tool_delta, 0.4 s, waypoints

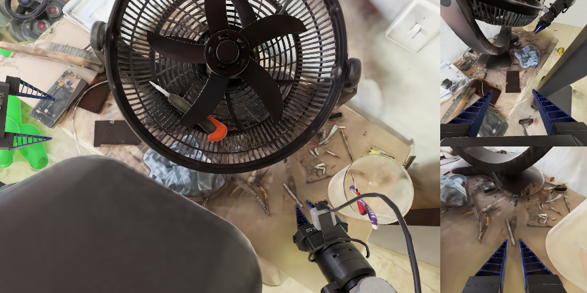R 205 843 34, -27 65 71, 94 0 35, 27. L -378 713 220, 85 53 2, 2 0 -100, 89. Camera 868, 0 98 21, 100 0 0

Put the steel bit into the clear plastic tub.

R487500513500500499501 L500500500500500500501
